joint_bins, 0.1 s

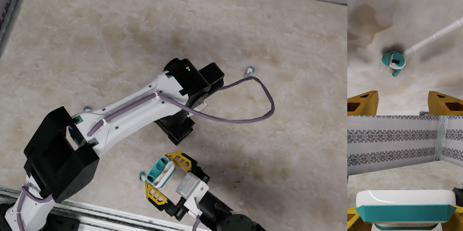R joints 60 93 14 80 -5 1, 180 32 170, 43 90 2, 90 -43 1, 59. L joints -42 132 109 -79 2 -5, 292 44 41, -19 12 -97, -58 -82 1, 42. Camera 151 -7 779, 24 6 -97, 21 -98 -1

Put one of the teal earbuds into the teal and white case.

125 129 130 128 123 128 134 128 128 128 129 127 130 117
